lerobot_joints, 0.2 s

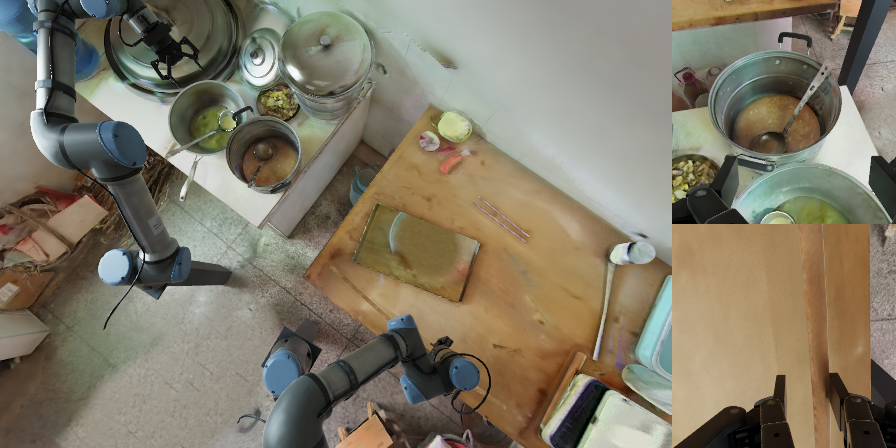R joints -129 -99 -120 -51 90 59, 281 -708 82, 0 0 -100, -99 15 0, 32. L joints -56 -132 -43 -136 62 150, 640 435 278, -21 -72 -67, -96 28 0, 88. Camera 312 -311 1295, 15 9 -99, 51 -86 0
{"right_j1.pos": -129.0, "right_j2.pos": -99.1, "right_j3.pos": -119.9, "right_j4.pos": -51.3, "right_j5.pos": 90.1, "right_j6.pos": 58.7, "right_grip.pos": 36, "left_j1.pos": -55.7, "left_j2.pos": -132.1, "left_j3.pos": -43.0, "left_j4.pos": -135.5, "left_j5.pos": 61.8, "left_j6.pos": 150.2, "left_grip.pos": 100}

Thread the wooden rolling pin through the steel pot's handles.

{"right_j1.pos": -123.8, "right_j2.pos": -89.5, "right_j3.pos": -127.4, "right_j4.pos": -53.0, "right_j5.pos": 90.0, "right_j6.pos": 69.2, "right_grip.pos": 0, "left_j1.pos": -55.7, "left_j2.pos": -132.1, "left_j3.pos": -43.0, "left_j4.pos": -135.5, "left_j5.pos": 61.8, "left_j6.pos": 150.2, "left_grip.pos": 100}
